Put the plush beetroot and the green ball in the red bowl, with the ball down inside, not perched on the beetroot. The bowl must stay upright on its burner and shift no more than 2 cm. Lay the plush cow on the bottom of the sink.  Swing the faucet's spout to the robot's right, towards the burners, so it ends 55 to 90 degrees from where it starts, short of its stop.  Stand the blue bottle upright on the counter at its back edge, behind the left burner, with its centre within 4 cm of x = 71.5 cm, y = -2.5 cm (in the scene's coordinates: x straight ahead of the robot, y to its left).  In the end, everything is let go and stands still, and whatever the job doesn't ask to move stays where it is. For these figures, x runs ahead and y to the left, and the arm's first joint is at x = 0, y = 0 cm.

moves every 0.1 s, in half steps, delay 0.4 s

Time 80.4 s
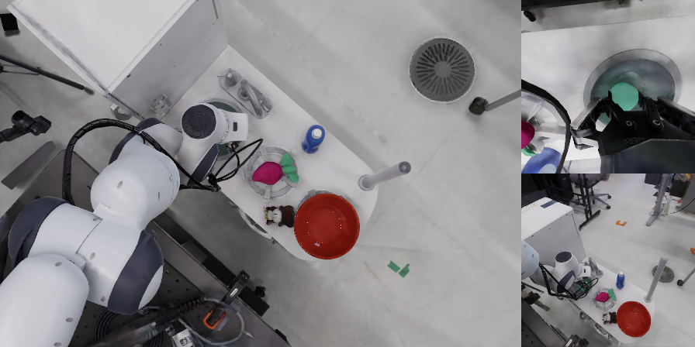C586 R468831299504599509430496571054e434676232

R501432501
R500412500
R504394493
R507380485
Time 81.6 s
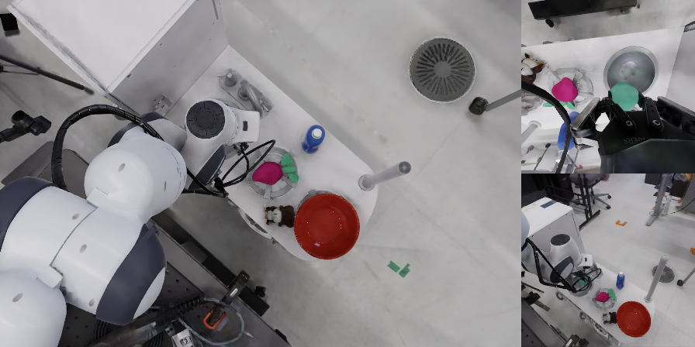C586 R481798289505600507434498575054e444640234

R623454379489522497490
R625468382487522498490
R625486385487522498490
R630498389487522498490
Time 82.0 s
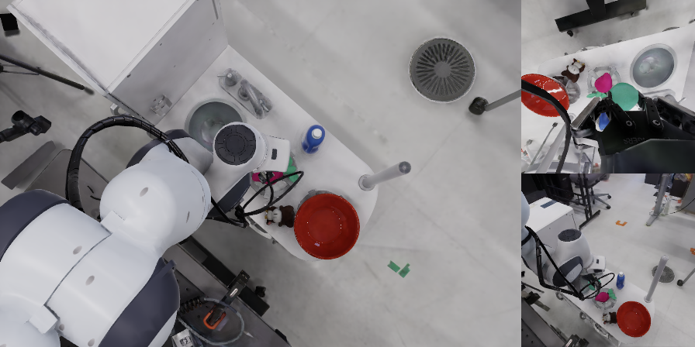C586 R497787271507600502442503581054e451628228

R630518395489518497490
R632536404492514497490
R624554420494510497490
R615570435497504497490
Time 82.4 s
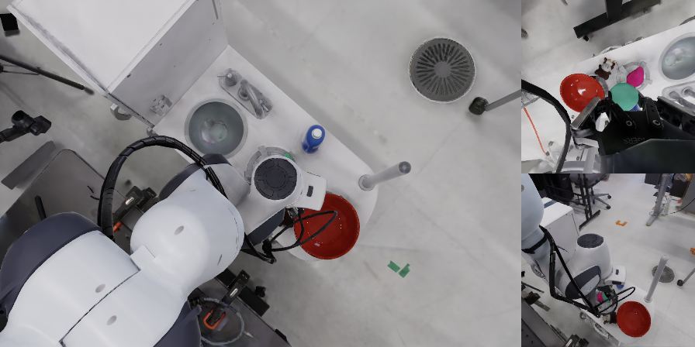C586 R514784251508600495451508587054e459626220

R598578454
R584580468
R562578492
R547574507
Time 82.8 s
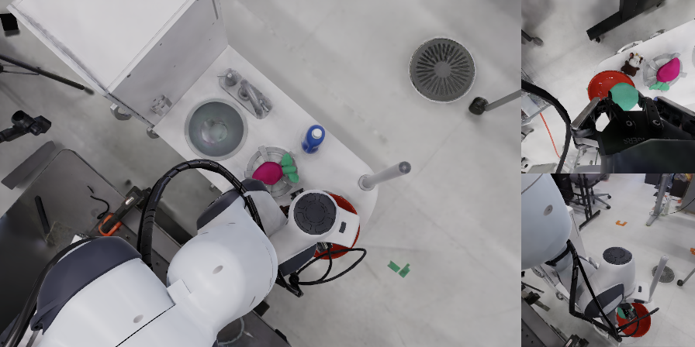C586 R528788236507599492456510589054e465630214

R535566519
R529560524
R528552523
R528546520
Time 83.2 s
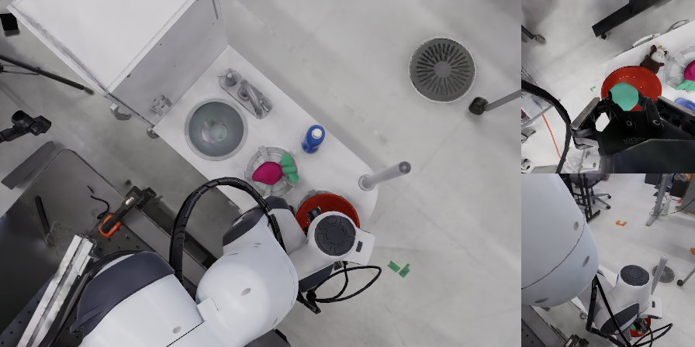C586 R534796230508599492456511589054e469638211

R528540517
R527534516
R525528514
R524522513
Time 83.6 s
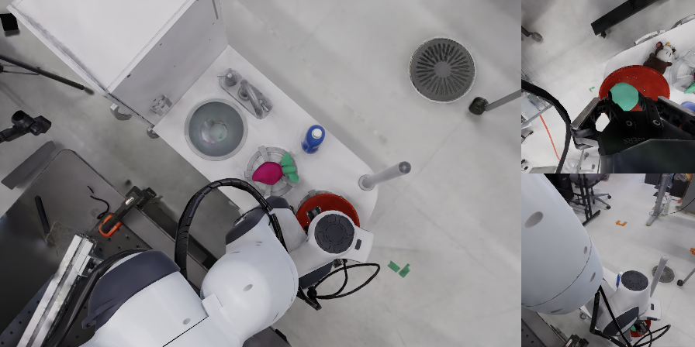C586 R534802231508599492455511589054e469644210

R524518513
R523516514
R523516514
R521516513
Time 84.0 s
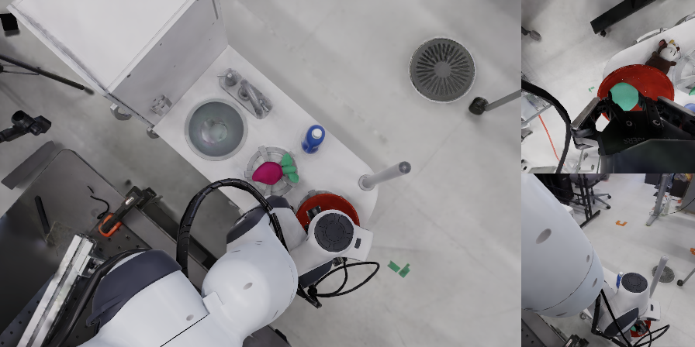C586 R535804231508599492455511588054e469647210

R523512514
R525506517
R525498517
R520492514
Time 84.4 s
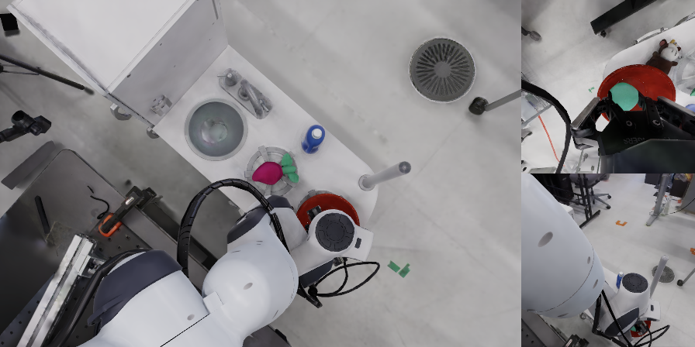C586 R534806231507599491454511588054e469649210

R511492509
R503494503
R499496499
R496498496
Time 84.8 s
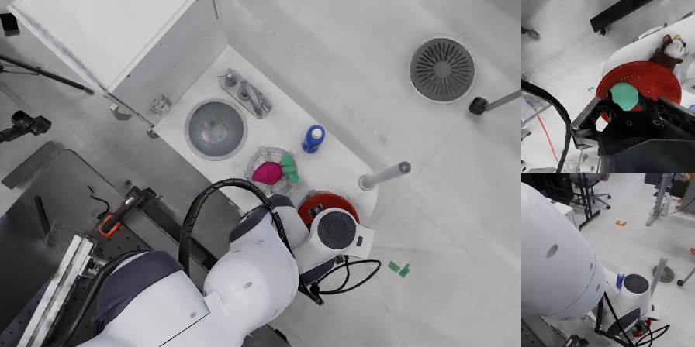C586 R537807233508599492455511588054e469651210

R496498496
R496498496
R496498496
R496498496
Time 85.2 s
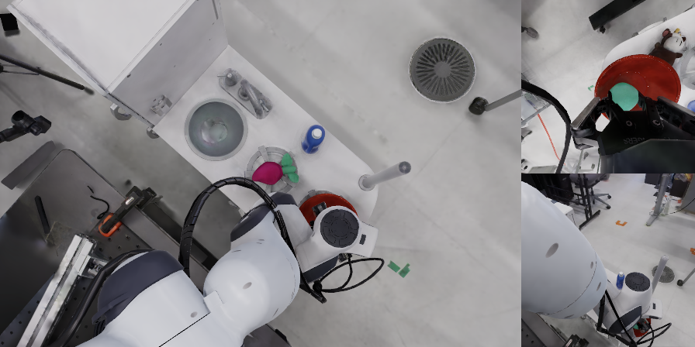C586 R538807233508599492456511589054e469652210

R496498496
R497498497
R497498497
R499496499
R500496500
R500496500
R500496500
R500496500500500500517
R499496501500500500517
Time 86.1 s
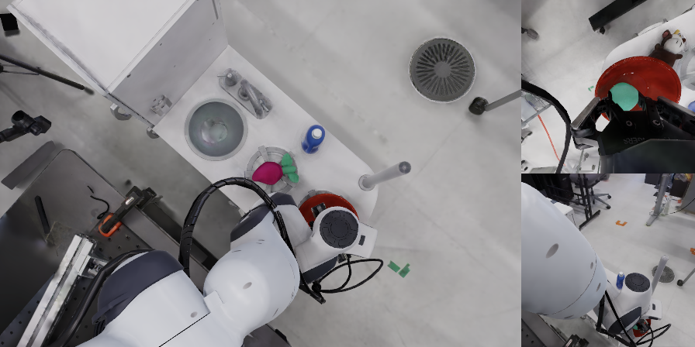C586 R537807233508599492456511589054e469652210

R499496501500500500517
R499496501500500500511
R497466503
R494436506
R469424534504512504500
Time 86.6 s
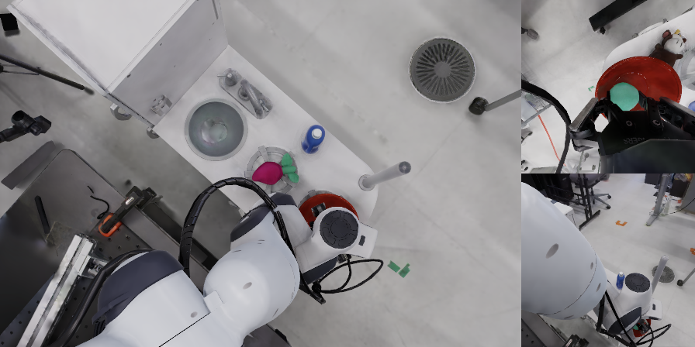C586 R538807233508599492456511589070e469651210

R443420562508524509500
R409442590513538513500
R383466609515548516500
R369486615513538513500
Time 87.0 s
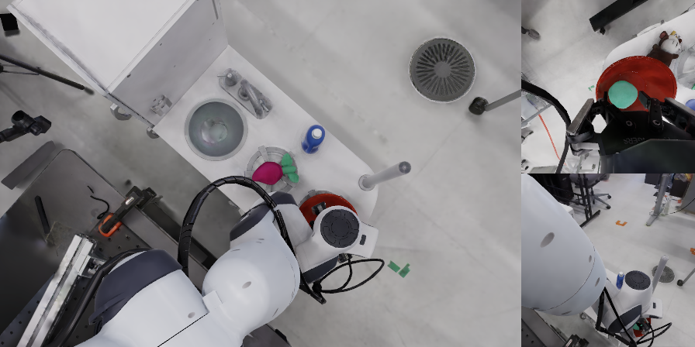C586 R537800235508599493458510590071e468645212

R367500613508526509500
R376508608504514504500
R385510605504508501500
R412512587504506499500
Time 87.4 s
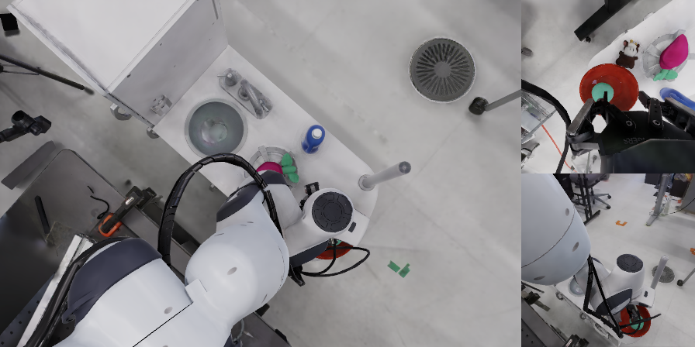C586 R524794249502600498474502596071e464638217

R434514570504504499500
R469512542504504499500
R493510521503504497500
R508510509503504497500
